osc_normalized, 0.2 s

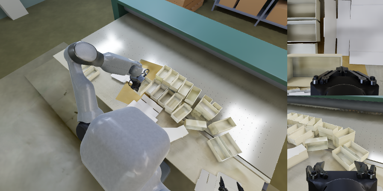R 299 -439 259, 75 33 -57, 40 -92 -1, 81. L 435 342 143, 5 -1 -100, -100 0 -5, 2. Camera 14 -103 1092, 39 34 -86, 67 -75 0

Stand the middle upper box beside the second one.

[0.088, 0.181, -0.020, -0.025, 0.007, 0.127, 0.13, -0.126, 0.307, -0.028, -0.013, 0.004, 0.011, 0.98]
